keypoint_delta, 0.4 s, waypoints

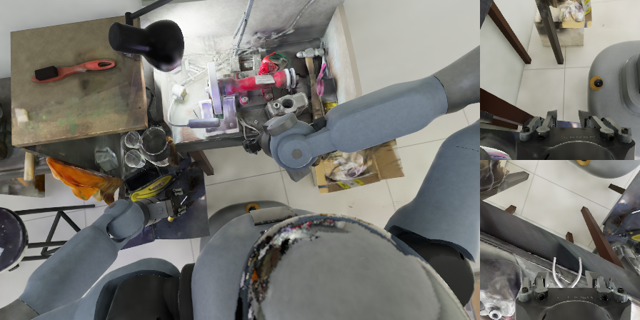R 40 793 223, -23 92 33, -82 0 -57, 56. L -171 994 60, 43 87 25, 22 16 -96, 33. Camera 1249, 0 98 19, 100 0 0

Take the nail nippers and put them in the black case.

R499502501455500466547500531 L499501499501497506502498498
